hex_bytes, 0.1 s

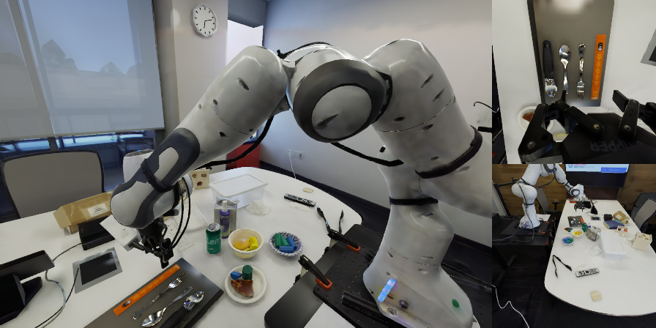R -255 492 476, 1 100 0, -80 1 60, 88. Camera 657, 1 34 94, 100 -4 0

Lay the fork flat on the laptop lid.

done
